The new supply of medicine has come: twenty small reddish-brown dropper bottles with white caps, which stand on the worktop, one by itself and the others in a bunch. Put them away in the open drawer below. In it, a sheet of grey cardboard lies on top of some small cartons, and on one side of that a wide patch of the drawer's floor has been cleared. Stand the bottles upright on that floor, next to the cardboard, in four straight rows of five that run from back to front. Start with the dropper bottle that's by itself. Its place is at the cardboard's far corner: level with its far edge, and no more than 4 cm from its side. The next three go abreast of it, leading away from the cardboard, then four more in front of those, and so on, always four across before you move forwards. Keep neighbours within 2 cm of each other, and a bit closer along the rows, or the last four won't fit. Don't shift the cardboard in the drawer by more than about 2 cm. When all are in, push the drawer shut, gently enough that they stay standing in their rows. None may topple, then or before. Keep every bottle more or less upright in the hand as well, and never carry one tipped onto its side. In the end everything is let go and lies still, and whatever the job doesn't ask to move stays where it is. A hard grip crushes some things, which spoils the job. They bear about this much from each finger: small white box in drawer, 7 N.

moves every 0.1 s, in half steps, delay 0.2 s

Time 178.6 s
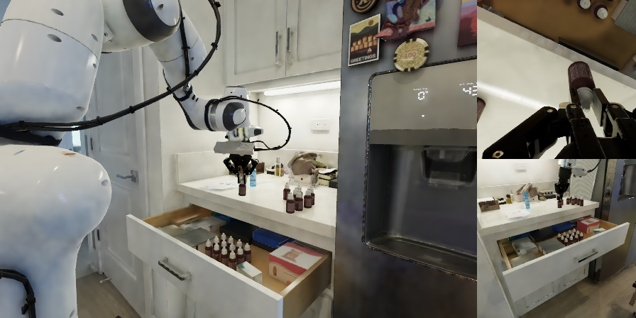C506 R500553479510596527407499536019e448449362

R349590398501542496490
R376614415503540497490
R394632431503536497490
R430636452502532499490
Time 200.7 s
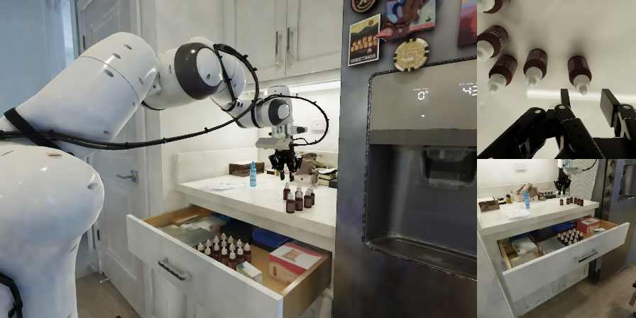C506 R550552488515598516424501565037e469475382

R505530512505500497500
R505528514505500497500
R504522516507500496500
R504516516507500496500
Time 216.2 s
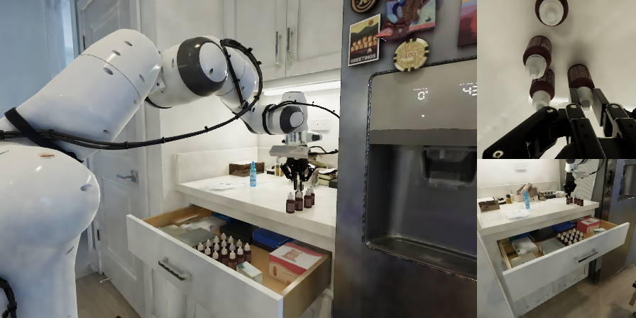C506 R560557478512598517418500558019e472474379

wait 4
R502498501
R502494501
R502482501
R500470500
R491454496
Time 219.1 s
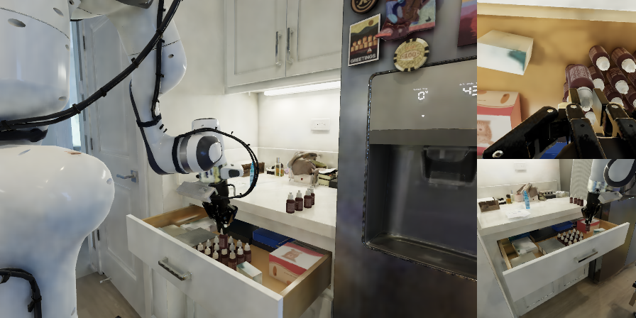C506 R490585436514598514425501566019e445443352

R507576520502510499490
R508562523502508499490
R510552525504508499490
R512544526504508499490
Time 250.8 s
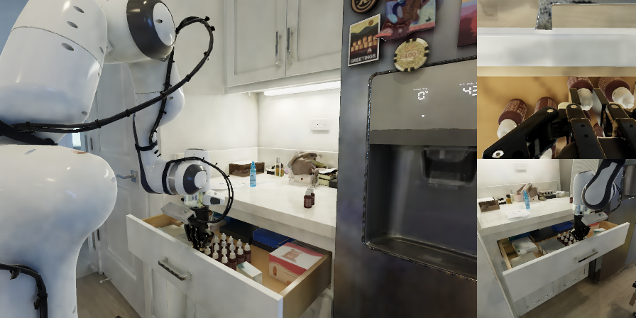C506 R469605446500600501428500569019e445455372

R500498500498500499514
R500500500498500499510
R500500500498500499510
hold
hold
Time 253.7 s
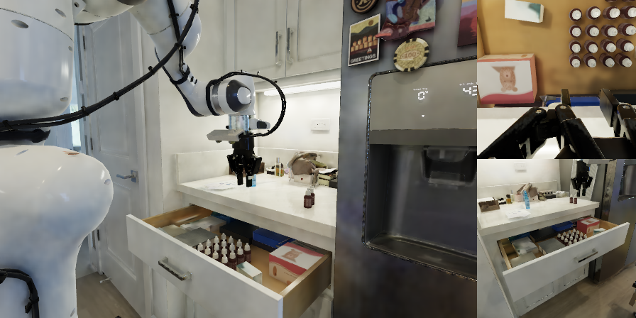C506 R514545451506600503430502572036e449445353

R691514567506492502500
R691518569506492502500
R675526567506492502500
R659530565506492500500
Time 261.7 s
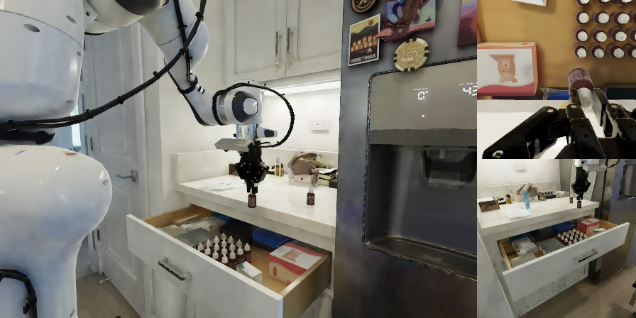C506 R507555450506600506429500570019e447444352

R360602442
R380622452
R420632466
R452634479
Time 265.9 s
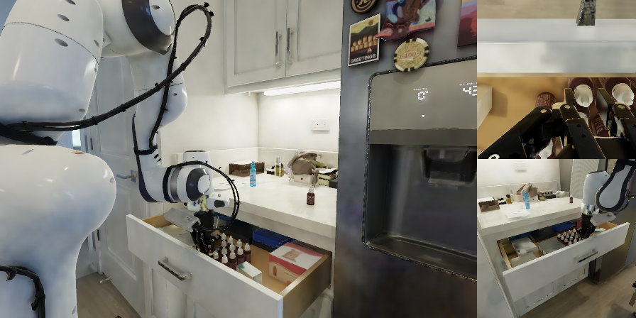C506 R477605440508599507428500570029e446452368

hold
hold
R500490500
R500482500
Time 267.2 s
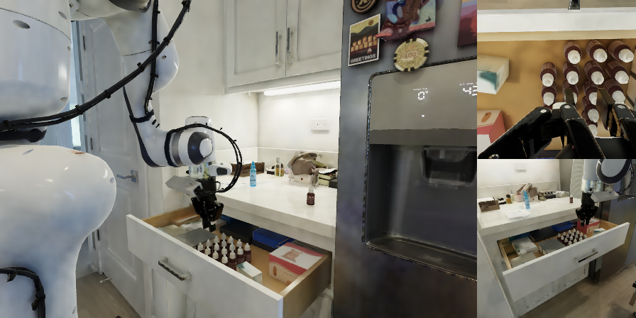C506 R481573442507599509430499571031e442442348

R655396549496494499500
R668424561496494499500
R674444571496496501500
R681468583496496501500
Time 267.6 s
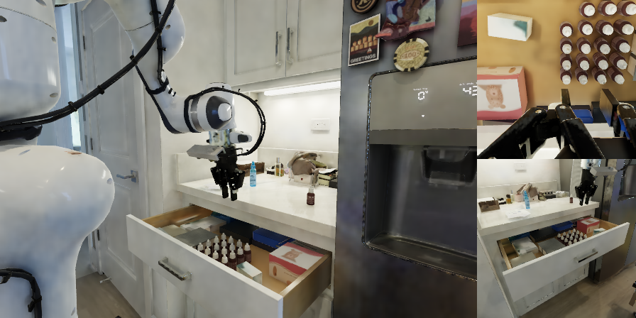C506 R501552446510599511429499571036e444441344

R686484588496494501500
R690498594496494499500
R694504595498494499500
R694512595498494499500
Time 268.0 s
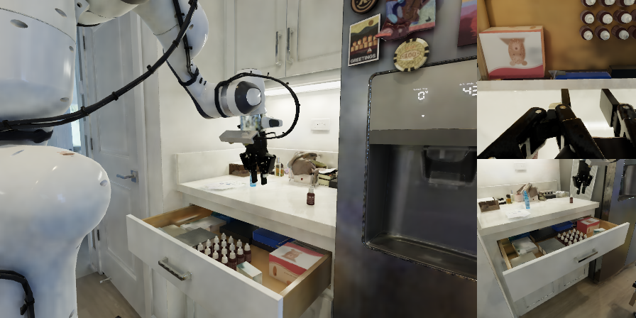C506 R526544454512599512430500571036e451446353

R694516595498494501500
R677522590498494501500
R659528586498492501500
R621540573498492501500
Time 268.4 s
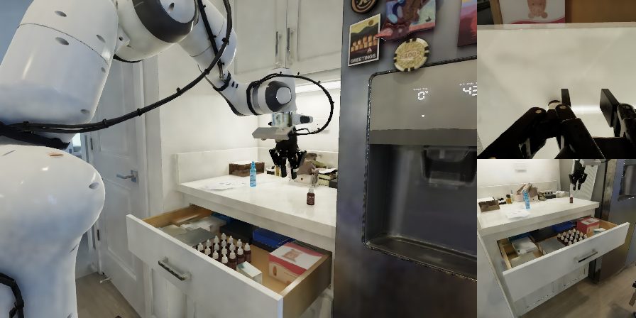C506 R553541463513598513431500572036e463457367

R589548563499492502500
R553544549499492502500
R528536536499492504500
R512524526499492504500
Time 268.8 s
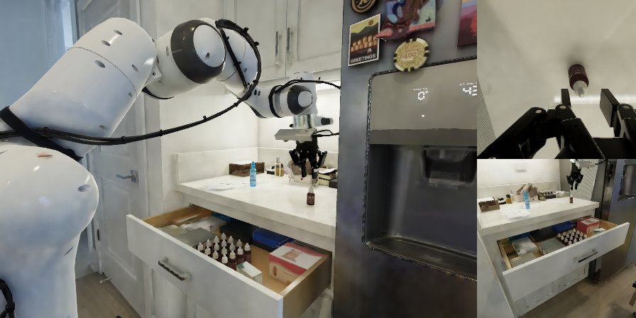C506 R568545469515598512431501572036e473470375

R505518520501492504500
R504518516501492504500
R503520511500494506500
R506520510499494504500
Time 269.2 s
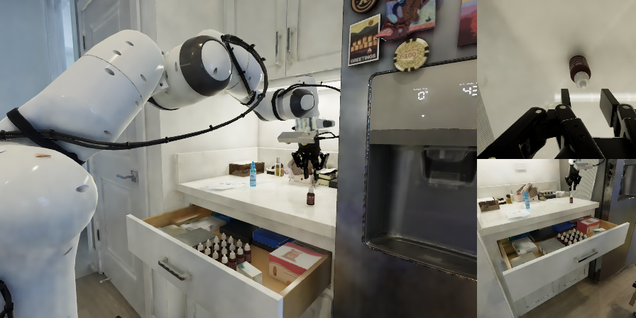C506 R569545471514598512430501571036e475475378

R508512510
R506502510
R500494506
R498490501
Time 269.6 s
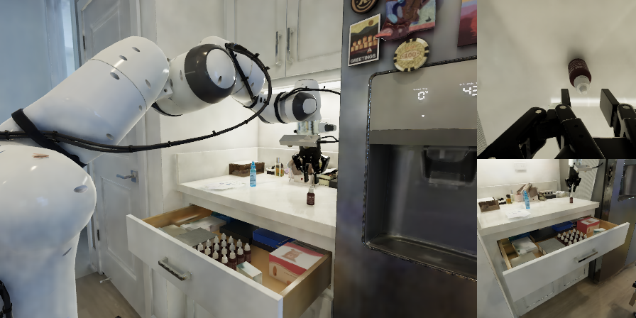C506 R570549472512599512428501569036e477478379

R496492499
R497496495
R497498495
R497500495
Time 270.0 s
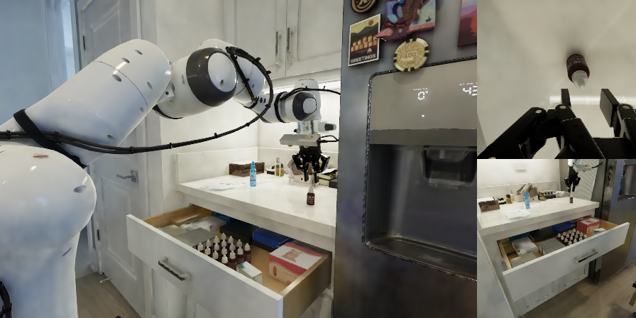C506 R570548473512598512428501569036e477479379

R497500495
R497500495
R497500495
R497500495
R497500495
R497500495
R497498495
R497498495
R499496498
hold
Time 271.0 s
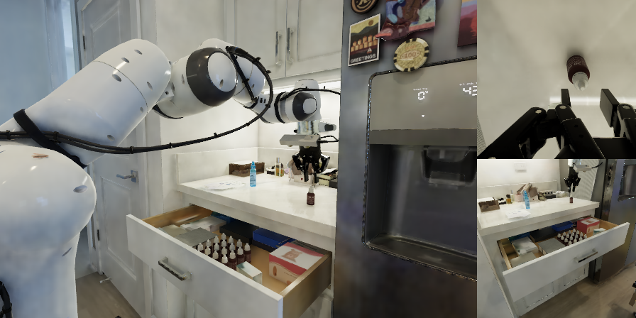C506 R569548472512599512428500569036e477479379

hold
hold
hold
hold
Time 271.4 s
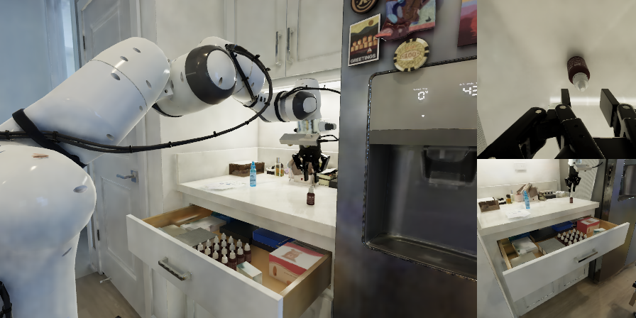C506 R569547472512599512428500569036e477478379

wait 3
R501514504
R503528505
R503538505
R507542506
R509540506
R510536509
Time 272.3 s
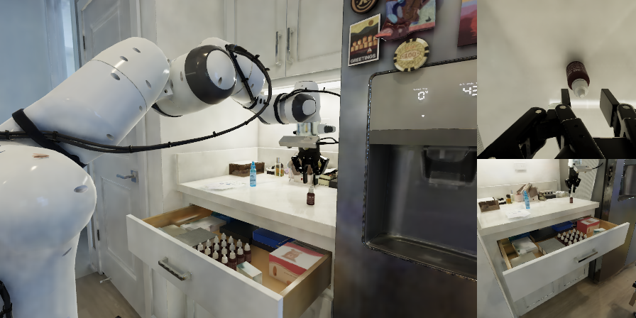C506 R568551472511599511428500569036e477478379

R510530511
R510526511
R509520513
R509514513
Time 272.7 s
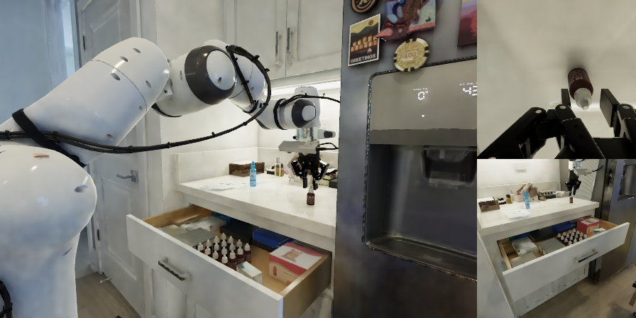C506 R568555471511599511428501569036e477478379

R511512513
R511510513
R511510511
R511510511
R510510511
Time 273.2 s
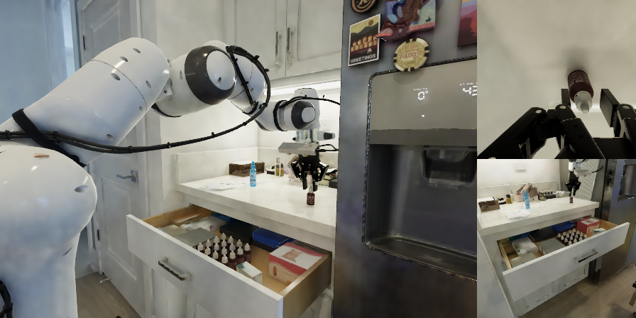C506 R568555471511599511428501569036e477479379

R508506508
R507502506
R505498505
R503496503
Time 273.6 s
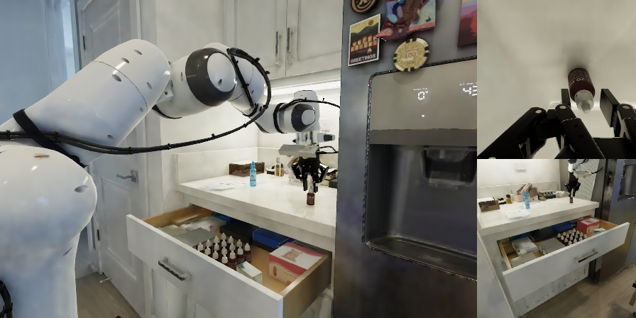C506 R569557472512599512428501569036e477479379

R503496503
hold
hold
hold
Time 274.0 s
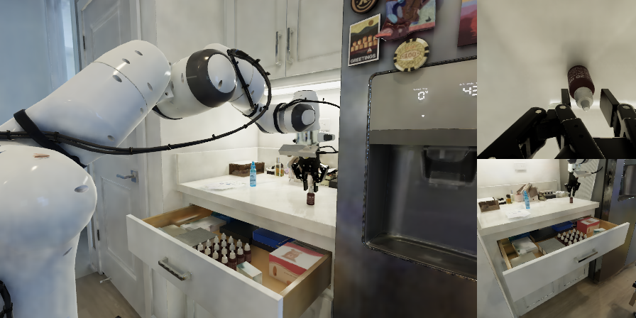C506 R569556473513598512428501569036e477480380

hold
hold
hold
R496498499
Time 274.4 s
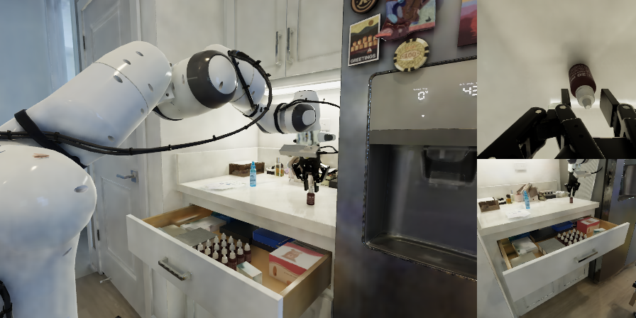C506 R570556473513598512428501569036e477480380

R497498497
R497498497
R497500497499500502465
R497500497499500502465
R497500497499500502468
R499498498500500500478
R499498498500500500482
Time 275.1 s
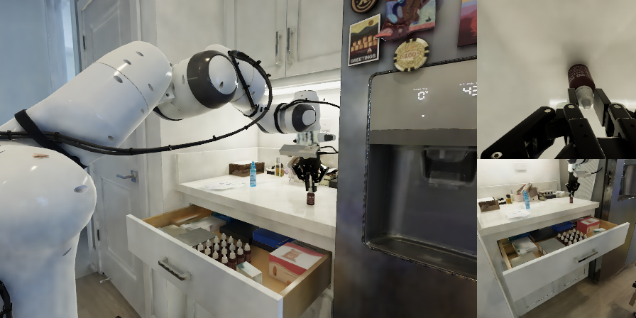C506 R570557473512598512428500569019e477480380

R499498498500500500482
R499498498500500500482
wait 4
R499496498
R498492499
R498480499
R499466498
R487452493
R474442487
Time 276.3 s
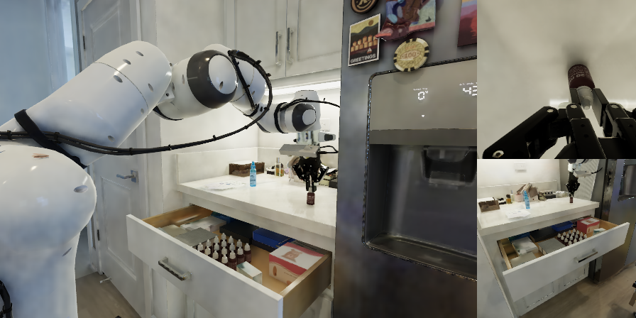C506 R570555473512598512428500569019e477479379

R440454470
R403470452
R359488430
R333500412
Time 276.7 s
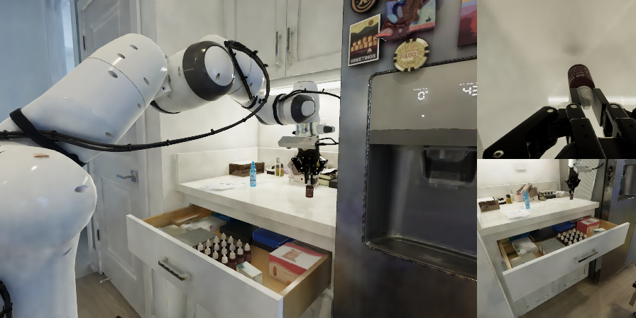C506 R565548472511598513428499569019e473472376

R315510393
R299528375494504498490
R292558356494506500490
R292582348491506502490
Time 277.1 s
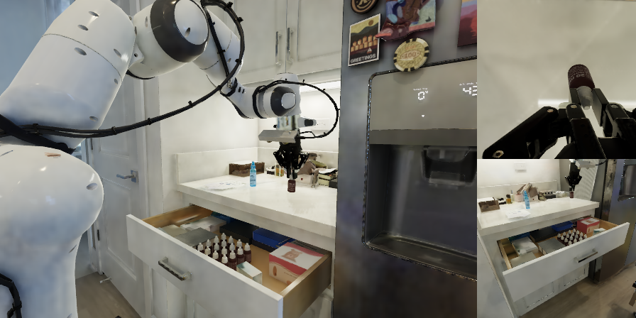C506 R541542466512598516426498568019e459455365

R297594351494506500490
R306586366497504497490
R321578388503504495490
R331574404506504493490
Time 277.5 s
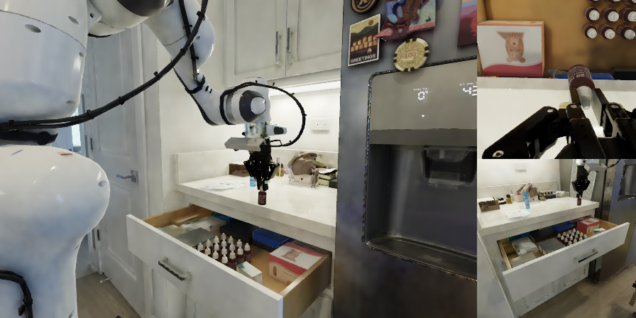C506 R516554449509599510427500568019e449444352

R354592418508504494490
R374612429508504494490
R409626451507504496490
R440632470505504495490
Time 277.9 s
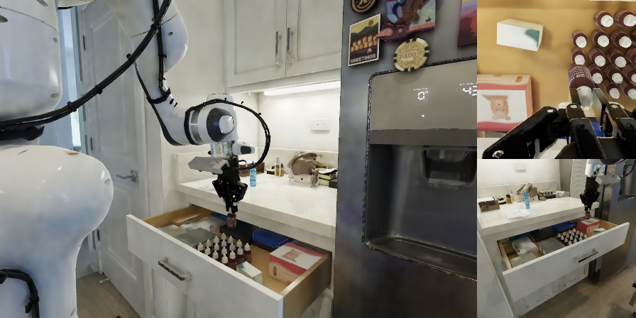C506 R493569436510599510427500568019e443440343

R472622490505504495490
R492614508505504495490
R501600519505502495490
R502588523505502495490
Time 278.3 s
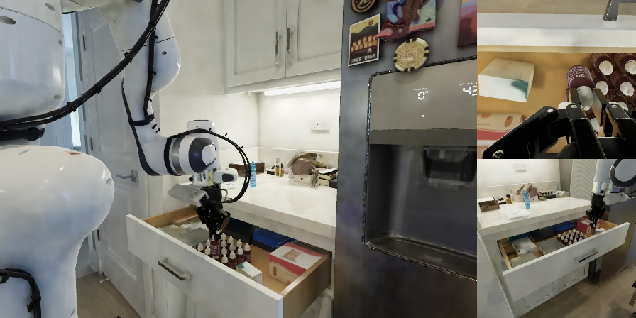C506 R484588429510599511427500569019e444443350

R504572526505502495490
R503560528505502495490
R504548530505502497490
R504540530505502497490
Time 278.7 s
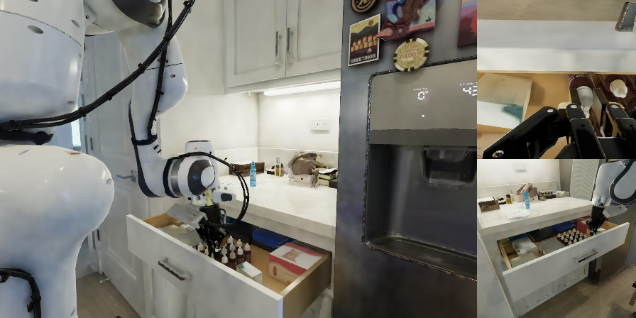C506 R484598429511599511427500569019e447446358

R504532530505502497490
R505528528505504497490
R505520526505504497490
R506514524505504497490
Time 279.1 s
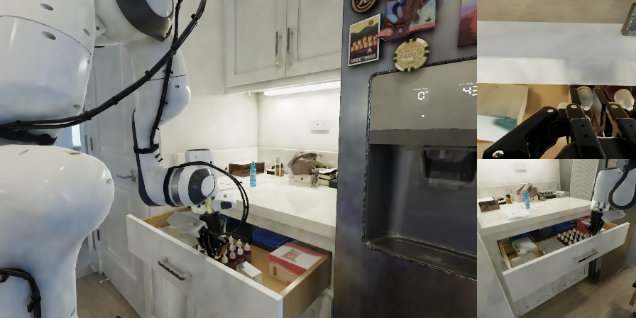C506 R484603430511599510427501568019e448449363

R506508524505504497490
R504504524505502497490
R504504524505502497490
R504504524505502497490
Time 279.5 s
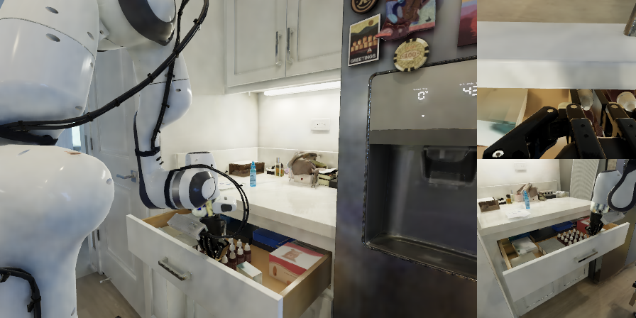C506 R484604430511599510427501569019e449450364

R503506519505502497490
R501506513
R500504506
hold
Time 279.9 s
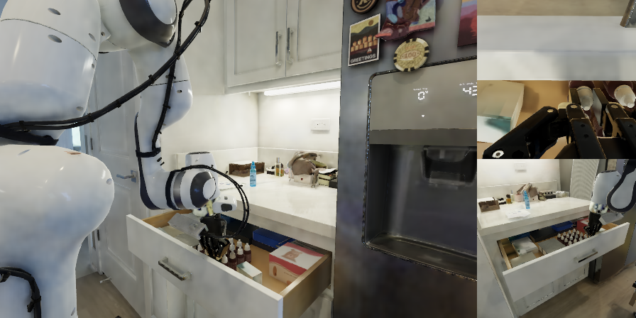C506 R485605432512599512428500569019e449451365

hold
R502496499
R503496497
R501496498
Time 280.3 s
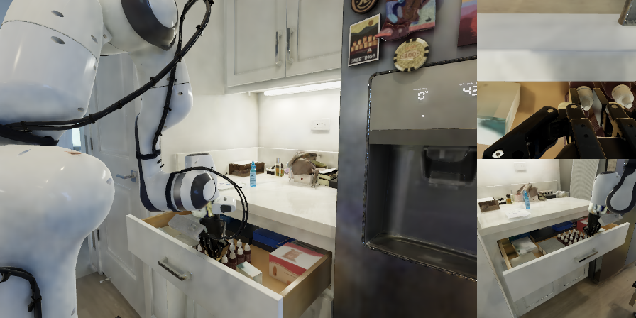C506 R484605433512598513428500569019e449451366

hold
hold
hold
hold
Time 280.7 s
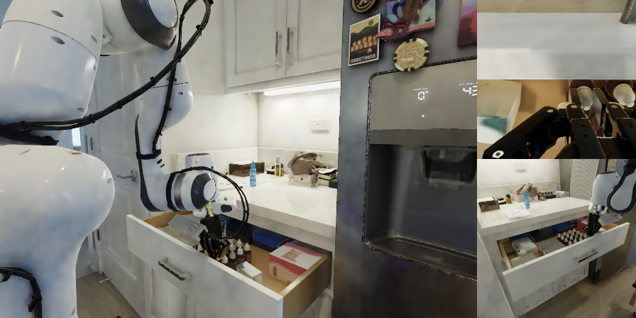C506 R485605433512598512428500569019e449451366

hold
R501498498500500500514
R501498498500500500510
R499498498500500500510
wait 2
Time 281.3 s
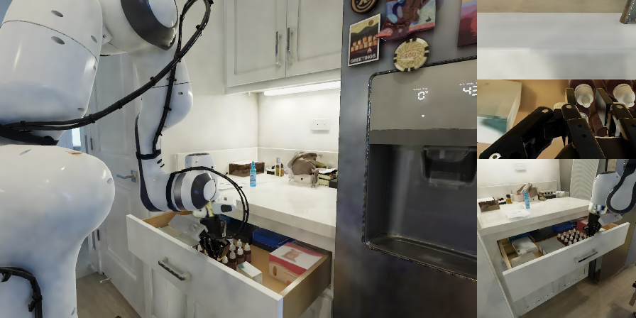C506 R485605433512598512428500570029e449451366

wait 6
R499490498
R499480498
R501454498
R499432496
R488402491
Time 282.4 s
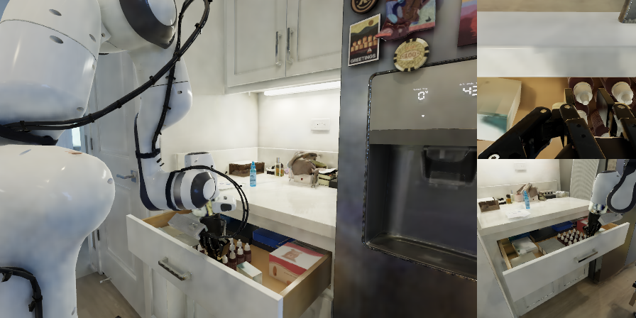C506 R485603433513598514428500569029e448449363

R475378485
R437384471
R404398458
R364436441498500501472
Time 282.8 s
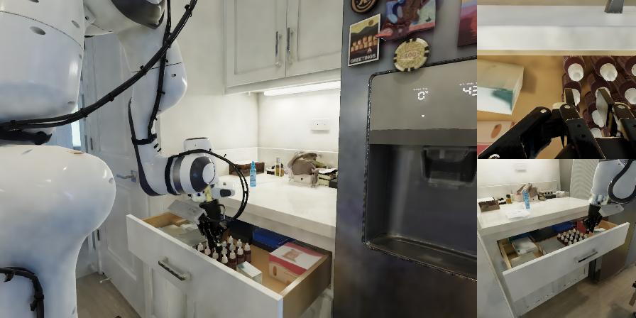C506 R483589434513598514428500569029e444444353

R338468430498500501472
R344516432496502501475
R359550438496502501485
R400598455498502501494
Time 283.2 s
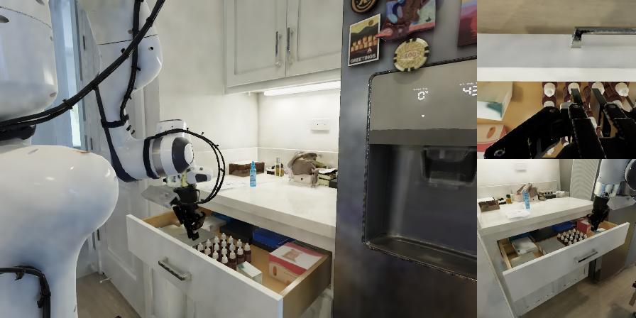C506 R461582427513598514427499569006e439439340

R430634475
R465652493
R488664507497504505500e517586709
R505644520495504505500
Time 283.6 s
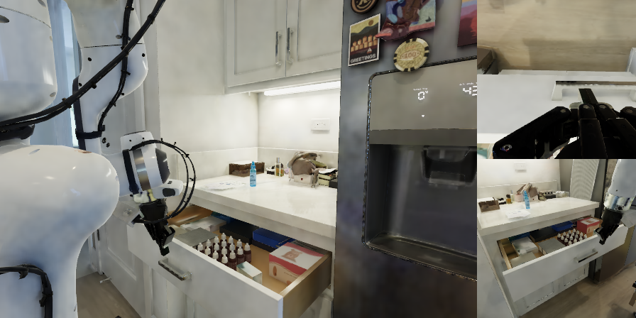C506 R447594419514598515427500568000e438441346

R514622533
R515584539
R511554536
R508532531
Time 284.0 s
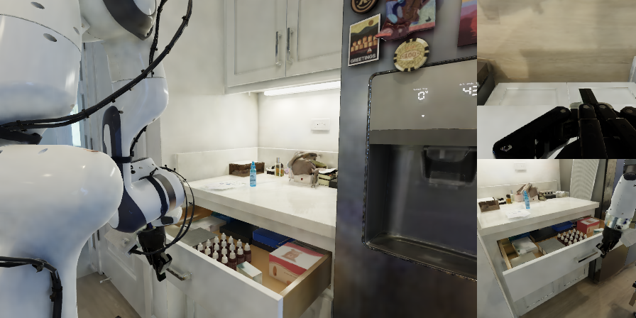C506 R447610418512599512429500570000e439448364

R508520525
R507514520
R506514518
R505514514
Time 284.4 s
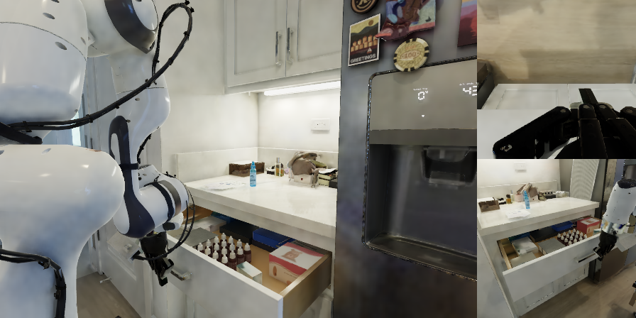C506 R448613420512599512428500570000e438452370

R502512509
R501510504
R499504502
hold
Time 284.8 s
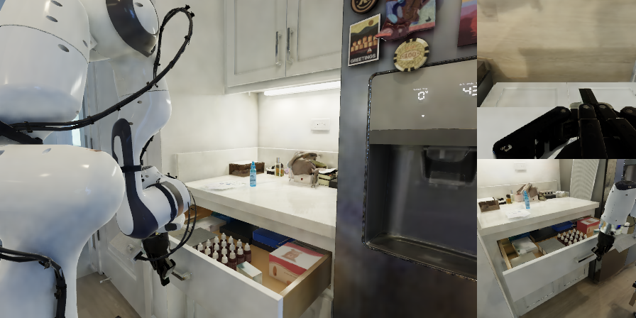C506 R448614422512598512428500570000e438453371

hold
R501494498
R501494498
R501494498
R501494498
R501496498
R501496498
R501496498
R503496503
R508496508502500499500
R515496514
R518496517503500497500
R521498524503500495500
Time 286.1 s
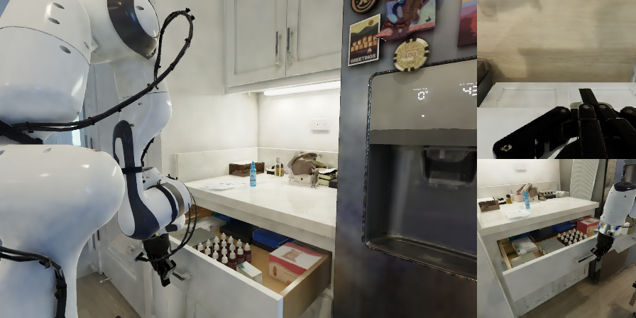C506 R449615422512598513428500570000e438454372

R522500525503498495500
R525502529505498495500
R525506531505498495500
R528510534503500495500
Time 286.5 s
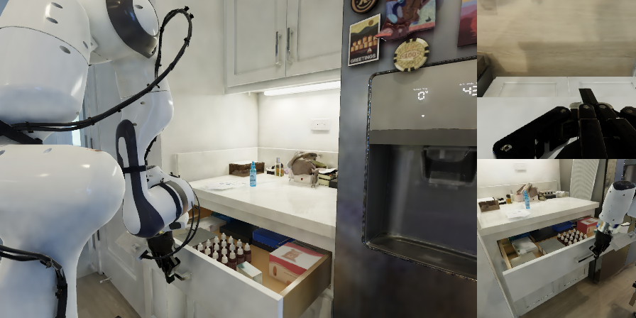C506 R452613425514598515428500570000e437454372

R536512545504500493500
R547512556504500491500
R561510568507500489500
R573506583507500487500
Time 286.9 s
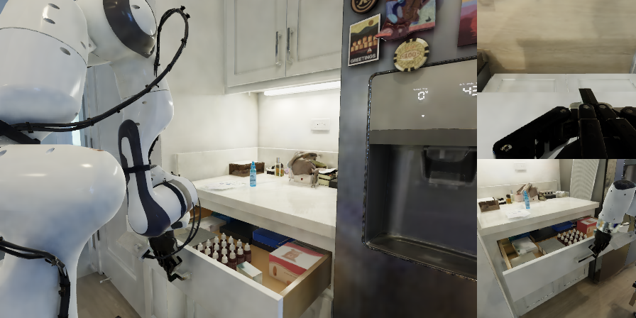C506 R452613425514598516428499569000e436454374

R588502598510500486500
R603498612512502485500
R612494623512502485500
R619494629512500485500
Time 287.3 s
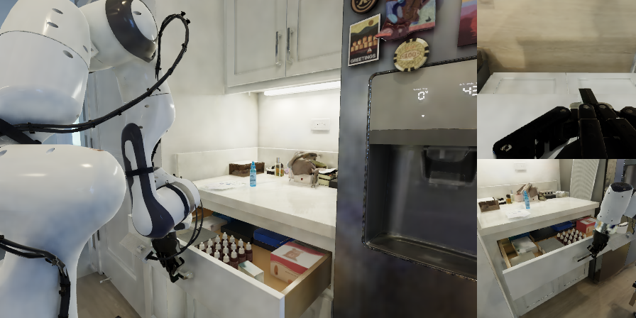C506 R455615428515598516428499569000e437457376

R622494632512500485500
R623492630513500483500e538538535
R621492627511500480500
R618492624511500480500
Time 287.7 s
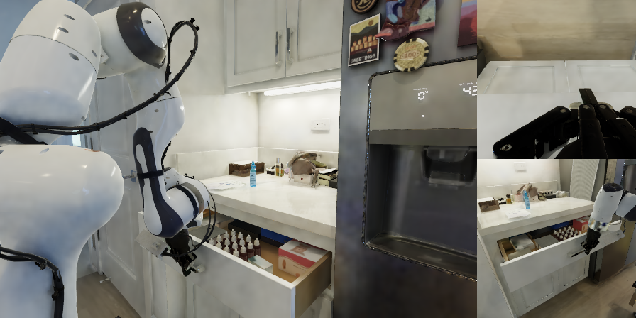C506 R464615438516597520428497570000e441459379

R617492622509500482500
R613492621508500484500
R613492619508500484500
R610492616510500484500e538544529
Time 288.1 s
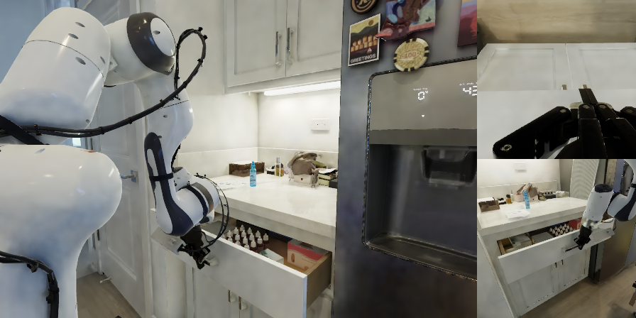C506 R473615448520595523428498570000e445463381

R609492614510500484500
R603492610508500484500
R600492605508500486500
R595492602508500486500
